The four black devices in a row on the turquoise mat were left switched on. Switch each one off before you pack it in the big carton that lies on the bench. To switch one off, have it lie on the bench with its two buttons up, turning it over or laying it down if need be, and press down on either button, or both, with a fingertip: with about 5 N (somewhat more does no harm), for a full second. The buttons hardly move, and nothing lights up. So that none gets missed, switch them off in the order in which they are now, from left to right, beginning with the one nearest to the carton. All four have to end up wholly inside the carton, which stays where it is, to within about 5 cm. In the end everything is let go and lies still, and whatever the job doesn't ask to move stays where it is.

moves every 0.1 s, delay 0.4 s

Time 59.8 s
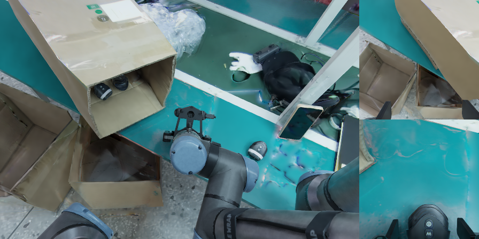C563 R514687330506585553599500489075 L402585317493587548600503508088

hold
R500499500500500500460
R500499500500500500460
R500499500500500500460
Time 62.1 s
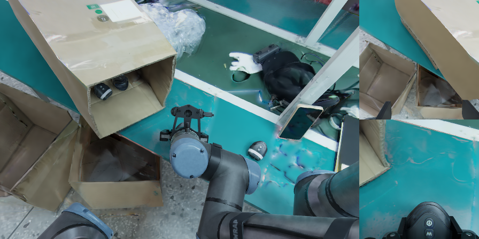C563 R509680331499582558600503497055 L402585317493587548600503508088

R423494557521475510490
R428497568517482507490
R438501572511489504490
R447504571507494502490
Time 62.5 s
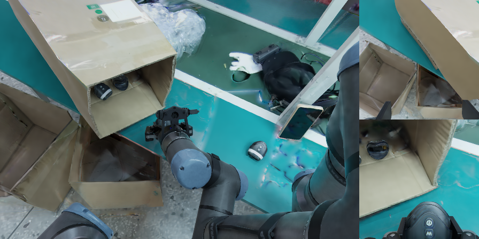C563 R494677336478570568597511520055 L402585317493587548600503508088

R460511558504497501490
R470517545
R481516529
R489513517
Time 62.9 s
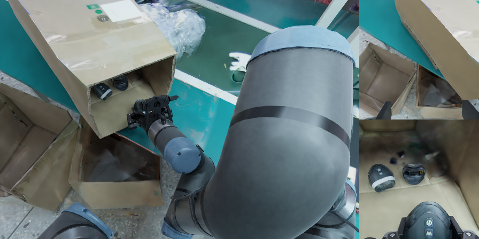C563 R473675352458555572590514542055 L402585317493587548600503508088

R494509509
R498505504
R499503502
hold
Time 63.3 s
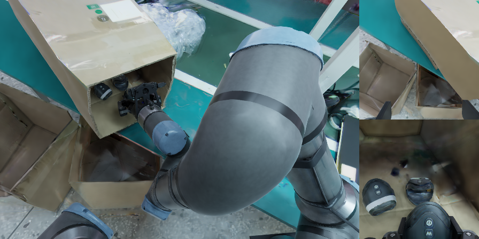C563 R465678363456552573589513544055 L402585317493587548600503508088

hold
R501498498
R501498498
R501498498
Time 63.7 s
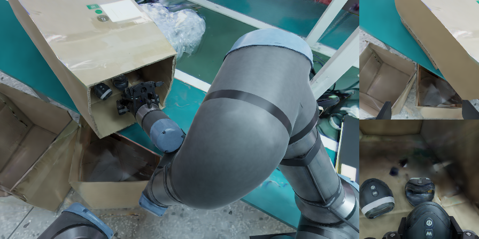C563 R464680365456552573589513544055 L402585317493587548600503508088

R501498499
R500498499
hold
hold
hold
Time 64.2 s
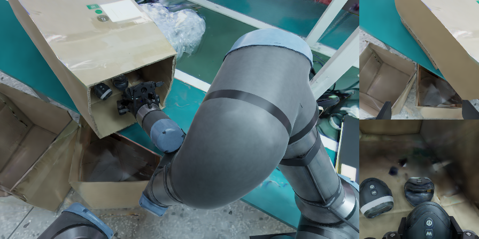C563 R464680365456553573589513544055 L402585317493587548600503508088

hold
hold
R500501500500500500514
R500501500500500500512
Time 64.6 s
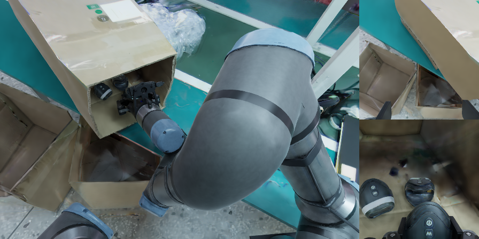C563 R464679365456552573589513544055 L402585317493587548600503508088

R500501500500500500512
R500501500500500500512
R500501500500500500511
hold
hold
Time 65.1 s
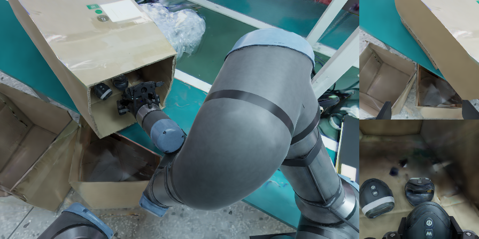C563 R464679365456552573589513544055 L402585317493587548600503508088

hold
hold
hold
hold
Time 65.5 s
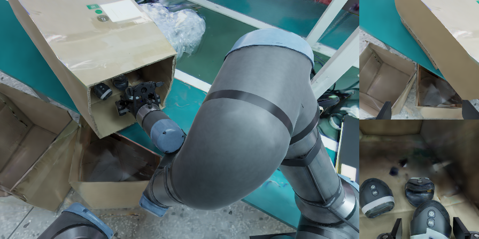C563 R464680365456552573589513544067 L402585317493587548600503508088

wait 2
R507496487
R514493475
R523488459500500500460
R530485449500500500460
R530485451500500500460
R529487456
R541489459497507500460
R553491459495513500462
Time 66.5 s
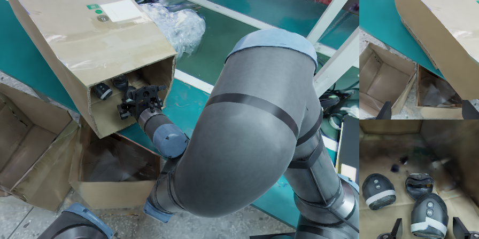C563 R467679360456553573589513544067 L402585317493587548600503508088

R573494460490525500475
R590497460487534500475
R600499461485540500483
R606500462485543499500
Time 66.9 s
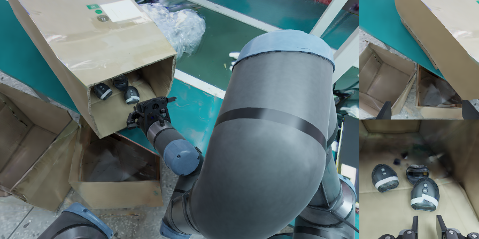C563 R474676349457553573590513542026 L402585317493587548600503508088

R609501463485545499500
R611502463485545499500
R614502462484547499500
R618502460483549499498
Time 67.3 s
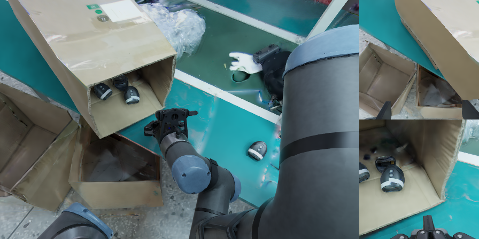C563 R493675339476562575597516517002 L402585317493587548600503508088

R622502458482551498498
R625502456482552498498
R620501457482550498498
R611500459484547498498
